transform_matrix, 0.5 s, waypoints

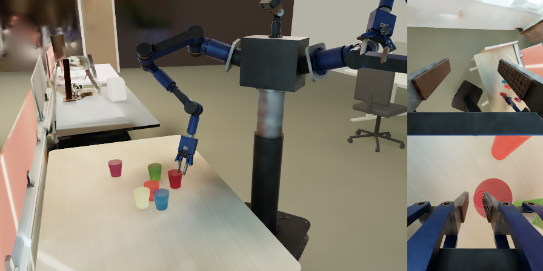R 340 -319 93, 36 -7 -93, 17 -98 14, 24. L 287 481 712, 57 -2 -82, 47 -81 35, 75. Base. Head -47 46. Camera 1716 609 893, -81 -47 -34, -50 87 0
right matrix: 0.916 0.167 0.364 0.340 0.205 -0.976 -0.069 -0.319 0.344 0.137 -0.929 0.093; gripper: 0.024
left matrix: 0.672 0.469 0.573 0.287 0.582 -0.813 -0.017 0.481 0.457 0.345 -0.820 0.712; gripper: 0.075
base: 0.000 0.000 0.000
head: -0.815 0.804

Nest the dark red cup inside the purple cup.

right matrix: 0.919 0.162 0.360 0.339 0.199 -0.978 -0.068 -0.319 0.341 0.134 -0.930 0.085; gripper: 0.000
left matrix: 0.673 0.469 0.572 0.287 0.581 -0.813 -0.018 0.481 0.457 0.344 -0.820 0.712
base: 0.000 0.000 -0.001
head: -0.813 0.804
